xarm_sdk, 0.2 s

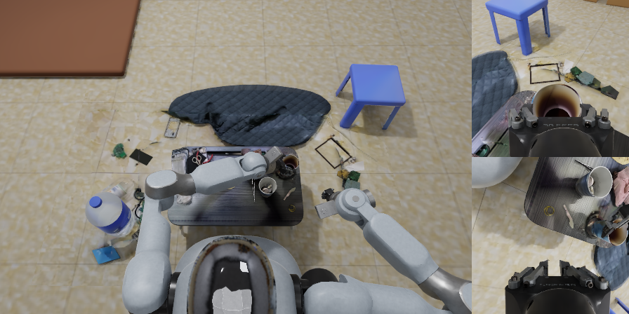R 352 -343 455, 35 -1 -94, 88 34 32, 19. L 561 -245 350, 35 -62 -70, -87 -50 0, 74. Camera -16 -11 1585, 44 1 -90, 1 -100 -1
right.set_servo_cartesian([352.3, -342.6, 454.8, 161.0, 7.0, 108.5])
right.set_gripper_position(158)
left.set_servo_cartesian([561.1, -244.5, 349.5, 179.9, -45.3, -60.1])
left.set_gripper_position(618)

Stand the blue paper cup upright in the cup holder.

right.set_servo_cartesian([352.3, -342.6, 454.6, 160.9, 7.0, 108.5])
right.set_gripper_position(162)
left.set_servo_cartesian([564.1, -244.5, 344.3, 180.0, -45.1, -59.8])
left.set_gripper_position(572)
